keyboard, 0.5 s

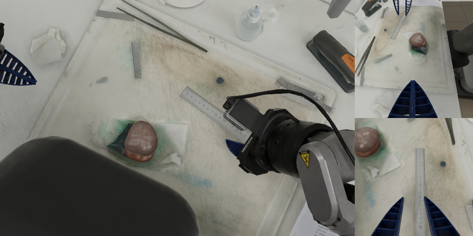R 113 1009 164, -42 86 28, 58 2 82, 38. L -256 914 243, 70 67 -25, -34 1 -94, 0. Camera 1069, 0 98 19, 100 0 0

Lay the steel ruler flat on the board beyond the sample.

R> d16 f10 k2 e1 l4 L> a1 f1 s1
